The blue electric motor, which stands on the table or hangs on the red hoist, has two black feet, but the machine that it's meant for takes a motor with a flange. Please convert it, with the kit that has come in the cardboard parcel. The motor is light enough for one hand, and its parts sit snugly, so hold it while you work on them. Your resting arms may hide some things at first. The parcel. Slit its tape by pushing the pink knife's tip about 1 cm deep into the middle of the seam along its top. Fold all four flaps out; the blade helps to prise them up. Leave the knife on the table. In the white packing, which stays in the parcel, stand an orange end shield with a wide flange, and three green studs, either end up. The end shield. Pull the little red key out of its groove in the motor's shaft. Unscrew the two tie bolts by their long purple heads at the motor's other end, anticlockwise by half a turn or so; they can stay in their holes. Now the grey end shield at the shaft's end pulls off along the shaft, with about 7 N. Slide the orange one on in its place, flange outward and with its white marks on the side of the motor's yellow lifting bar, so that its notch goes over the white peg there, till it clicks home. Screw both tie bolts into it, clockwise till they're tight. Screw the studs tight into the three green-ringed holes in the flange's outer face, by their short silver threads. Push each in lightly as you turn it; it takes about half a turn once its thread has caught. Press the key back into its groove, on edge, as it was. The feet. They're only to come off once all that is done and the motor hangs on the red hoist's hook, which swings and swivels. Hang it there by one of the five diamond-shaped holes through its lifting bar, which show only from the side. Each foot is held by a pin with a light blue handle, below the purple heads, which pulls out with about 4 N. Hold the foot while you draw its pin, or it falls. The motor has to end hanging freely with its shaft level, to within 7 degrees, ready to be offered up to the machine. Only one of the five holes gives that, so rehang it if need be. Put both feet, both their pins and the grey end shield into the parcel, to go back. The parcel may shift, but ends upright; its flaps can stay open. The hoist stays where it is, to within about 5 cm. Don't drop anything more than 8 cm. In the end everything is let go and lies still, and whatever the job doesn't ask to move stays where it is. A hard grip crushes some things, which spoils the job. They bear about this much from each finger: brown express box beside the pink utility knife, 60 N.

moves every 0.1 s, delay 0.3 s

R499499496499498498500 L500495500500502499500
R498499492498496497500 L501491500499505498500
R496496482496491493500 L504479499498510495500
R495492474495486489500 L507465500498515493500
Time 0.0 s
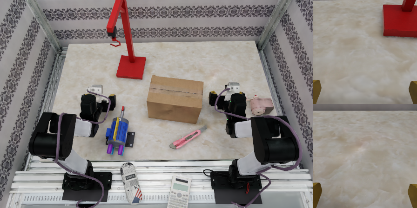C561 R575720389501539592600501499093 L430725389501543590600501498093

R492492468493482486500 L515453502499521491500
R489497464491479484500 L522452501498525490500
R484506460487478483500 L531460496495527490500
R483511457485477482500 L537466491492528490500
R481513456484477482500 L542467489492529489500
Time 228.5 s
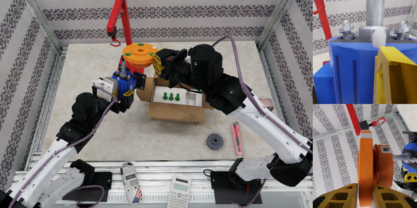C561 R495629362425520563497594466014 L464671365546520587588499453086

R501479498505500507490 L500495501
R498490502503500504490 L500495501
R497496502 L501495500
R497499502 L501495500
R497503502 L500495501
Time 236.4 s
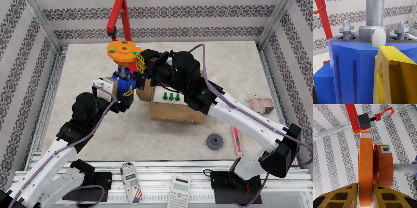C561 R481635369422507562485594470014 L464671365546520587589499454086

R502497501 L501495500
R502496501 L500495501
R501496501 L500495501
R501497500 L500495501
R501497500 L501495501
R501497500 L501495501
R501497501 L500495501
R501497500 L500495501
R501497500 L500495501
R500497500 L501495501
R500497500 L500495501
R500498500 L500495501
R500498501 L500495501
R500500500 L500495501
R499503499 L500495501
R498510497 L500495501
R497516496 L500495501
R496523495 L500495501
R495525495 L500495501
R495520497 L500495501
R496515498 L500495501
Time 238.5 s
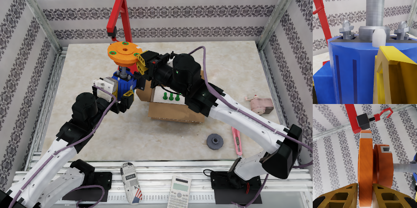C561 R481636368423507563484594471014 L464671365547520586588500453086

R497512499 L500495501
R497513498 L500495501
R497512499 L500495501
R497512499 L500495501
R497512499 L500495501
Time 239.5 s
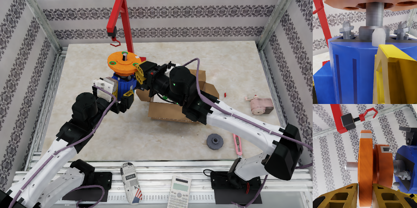C561 R480645366423506563484595471014 L464671365547520586588499453086

R498508500 L500495501
R498508500 L500495501
R498508500 L500495501
R498508500 L500495501
R498507500 L500495501
R499505501 L500495501
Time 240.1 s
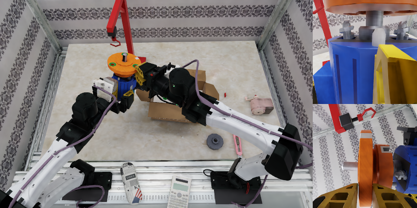C561 R480646365423506563484595472014 L464671365546520586588499453086

R499504501 L500495501
R499504501 L500495501
R499503501 L500495501
R499504501 L500495501
R499503501 L500495501
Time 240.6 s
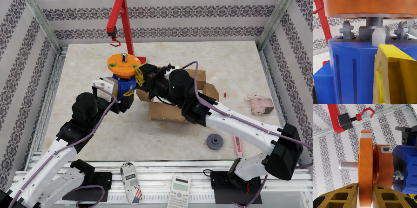C561 R479647365423506563484595472014 L464671365546520586588499453086

R499503501 L501495501
R499503501 L501495500
R499503501 L501495500
R499503500 L500495501
R499503500 L500495501
R499503500 L501495501
R499503501 L502495500
R499503500 L501495500
R499503500 L500495501
R499503500 L501495501
R499503501 L502495500
R499503501 L501495500
R499503501499500500516 L500495501
R499503500499500500516 L500495501
R499502500500500500513 L501495500
R499502499 L501495500
L501495500
L501495500
R504498496 L501495500
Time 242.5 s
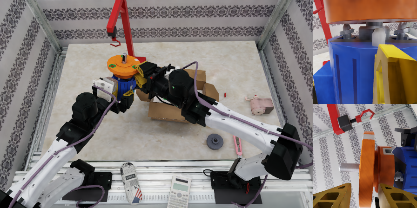C561 R480647366423506564484594472028 L464671365546520586588499453086

R508497492 L501495501
R518495484501499500500 L500495501
R528488476503499500500 L500495501
R531483474508497497500 L501494501
R528484475511496492500 L501494501502501500490
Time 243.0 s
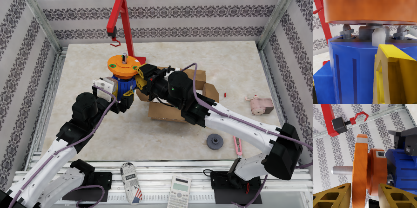C561 R480651365423508564485594470028 L464671365546520586588499453086

R520491481515494486500 L501493501504502504490
R515500485517493481500 L500492501506503508490
R513505486519492478500 L501490501508505515490
R514504487520491477500 L501488501510506520490
R515501487521491478500 L502486500511507524490
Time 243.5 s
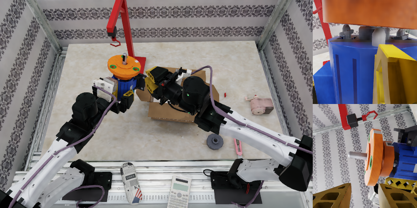C561 R489646359423504564489597480028 L464671365546520586588500453086

R515499487522490478500 L503483500511508525490
R515499487523489479500 L503481500512509526490
R515499487523489479500 L502482501512509526490
R515499487523488480500 L502485500512509527490
R514500486523488480500 L502487500511509527490
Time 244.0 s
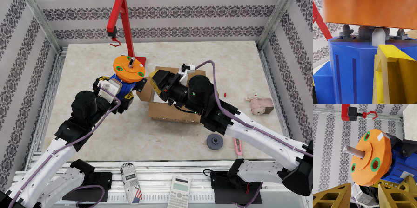C561 R492647357421510560514599503028 L464670365546523586582525449086

R514500487523488480500 L503488500510509527490
R513500486523487480500 L503487500510510527490
R513500487523487481508 L503487499510510527490
R514498487524487481508 L502487499510509527490
R513495487525486482511 L502488499510509527490
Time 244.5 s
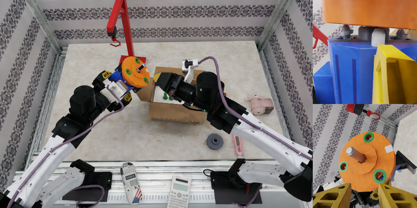C561 R497648357418513556534589529028 L463667366546527584565555447086

R513494486525486483507 L502489499510509527490
R512492486525485484511 L501490499510508526490
R512490486525485485508 L500490499509507525490
R511488487526485486511 L501491500508506521490
R510486486527485486508 L501491500506505517490
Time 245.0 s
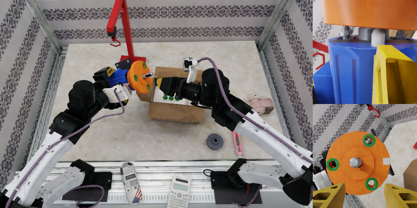C561 R501651357416519551548570554043 L463664366546531583539577450086

R509484486527484487512 L500493501504502512490
R509483487528484487508 L499494501502501508490
R508483488528484488511 L499494501501500505490
R506485488527484488508 L499494501501500503490
R504487488527483488512 L499493501
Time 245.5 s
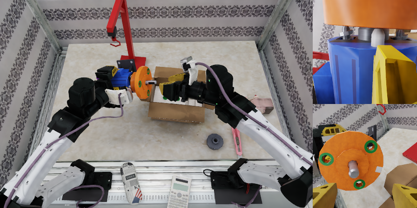C561 R504653357414523545550543575061 L464663365546534582518587454086

R502489489526483488508 L499492501
R501491491526483489509 L499493501
R499493492525484489505 L499495501
R498493492525484489500
R497492492526484490500 L500502500
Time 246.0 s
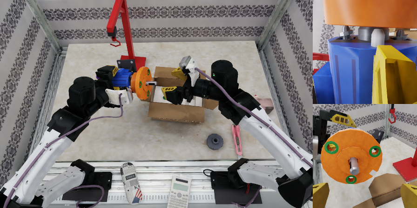C561 R506652357411523539542510590078 L464662365545535582516587454086

R497491492526483491500 L500503500
R496492492526484491500
R493492492526483491500
R492491492525484492500
R494491491519487495500
